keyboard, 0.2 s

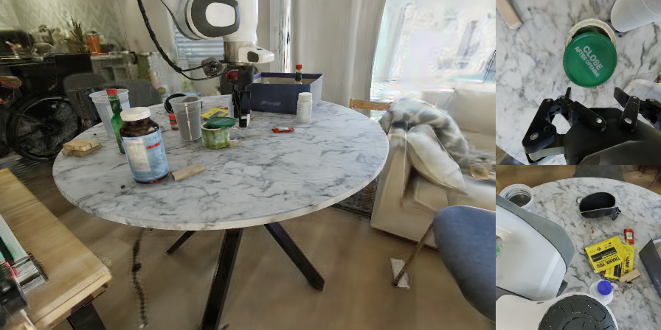R -34 229 700, -6 100 0, -21 -1 98, 88. Camera 284, -2 47 88, 100 4 0

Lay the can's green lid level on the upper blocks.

> d3 f1 w1 x1
